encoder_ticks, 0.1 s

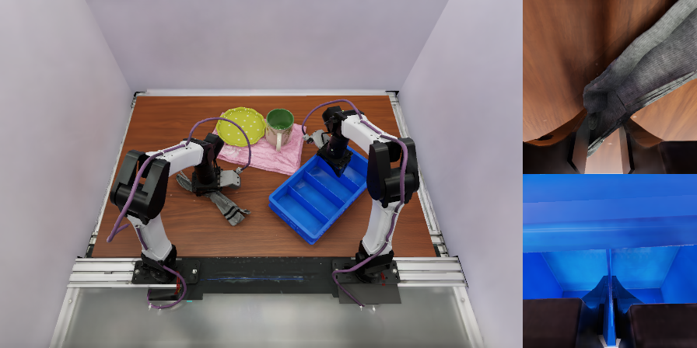R joints 12 112 83 -61 0 -33, 328 -256 52, -1 -1 -100, 70 -71 0, 3. L joints -22 103 62 -49 0 65, 281 227 13, 0 0 -100, -100 -6 0, 28. Camera -202 13 947, 51 0 -86, 0 -100 0
2186,3317,2992,1349,2052,1678,3,1799,3221,2753,1491,2042,2789,28

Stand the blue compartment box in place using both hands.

2186,3317,2992,1349,2052,1678,0,1871,3187,2727,1485,2049,2876,0
